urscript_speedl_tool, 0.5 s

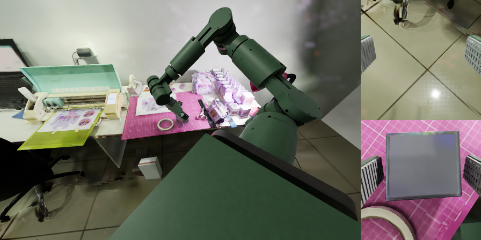R 8 538 565, 34 88 33, 71 0 -71, 79. L -700 795 -26, -56 69 45, 65 3 76, 85. Base. Head -49 46. Camera 581, -1 70 71, 100 1 0

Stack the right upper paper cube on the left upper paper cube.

speedl(in_tool([0.013, 0.001, -0.041, -0.01, 0.00, 0.00]), a=5) # right
rq_move(16) # right
speedl(in_tool([0.000, 0.000, 0.000, 0.00, 0.00, 0.00]), a=5) # left
rq_move(0) # left
set_base([0.000, 0.000, 0.000])
set_head([0.00, 0.00])
